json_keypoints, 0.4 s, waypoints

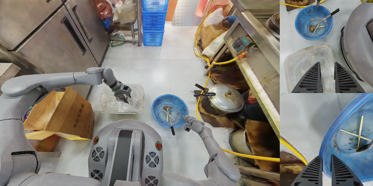R 448 -554 140, 46 -13 -88, 38 92 7, 26. L 474 15 450, -2 -28 -96, -96 26 -5, 45. Camera 125 -138 1208, 48 7 -87, 7 -100 -4
{"right": {"points": [392.2, -539.2, 245.0, 439.1, -575.6, 138.2, 456.4, -533.4, 141.3]}, "left": {"points": [476.9, 48.0, 564.9, 442.9, 23.2, 448.0, 505.2, 6.3, 451.3]}}

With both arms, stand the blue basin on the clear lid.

{"right": {"points": [452.1, -503.8, 247.9, 506.7, -525.9, 141.6, 514.0, -487.8, 144.5]}, "left": {"points": [444.8, -59.6, 454.7, 410.7, -74.6, 336.2, 465.9, -106.6, 341.7]}}
